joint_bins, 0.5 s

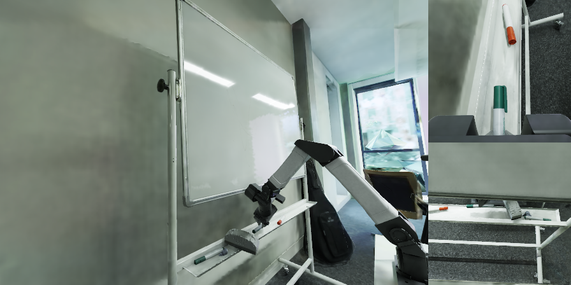R joints -2 125 77 -12 43 84, 490 -96 60, 35 -69 -64, -89 -5 -44, 14. Camera 39 686 392, 69 -72 10, -72 -70 -3

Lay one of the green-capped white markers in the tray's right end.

104 114 123 137 109 108 0
